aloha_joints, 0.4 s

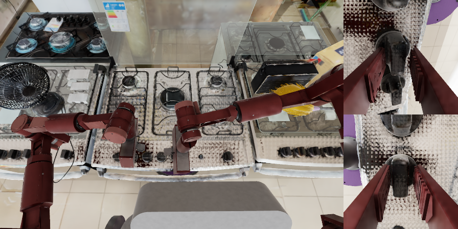R joints 30 93 -5 -98 96 77 10, 288 22 38, 7 12 -99, 100 2 8, 23. L joints -10 70 -16 -116 -102 111 -9, 287 206 42, -20 13 -97, -98 -1 20, 24. Camera 113 37 756, 46 0 -89, -1 -100 0
[-0.172, 1.224, -0.272, -2.020, -1.783, 1.942, -0.155, 0.26, 0.517, 1.628, -0.081, -1.716, 1.671, 1.340, 0.177, 0.25]

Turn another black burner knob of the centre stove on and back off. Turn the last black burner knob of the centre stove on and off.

[-0.130, 1.239, -0.310, -2.010, -1.762, 1.979, 0.344, 0.16, 0.531, 1.631, -0.097, -1.717, 1.683, 1.319, 0.717, 0.14]
